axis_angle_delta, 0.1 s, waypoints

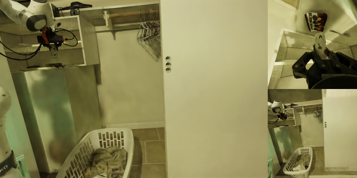R 518 -395 951, 74 -26 -63, 33 94 1, 41. Camera -591 -78 833, 70 -68 -22, -71 -70 -9

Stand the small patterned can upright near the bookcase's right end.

position: -0.8 -1.9 -0.2; rotation: -0.07 -0.05 -1.00 9.7; gripper: 0.1
